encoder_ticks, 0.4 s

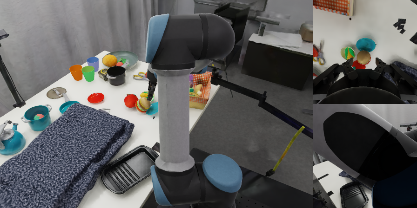R joints -236 -66 107 -137 -79 99, 484 -388 125, 21 2 -98, -43 90 -7, 75. Camera -49 472 892, 38 -67 -64, -87 -50 0
-632,1302,3265,485,1144,3172,75

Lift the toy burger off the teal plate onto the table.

-626,1312,3237,526,1141,3177,85
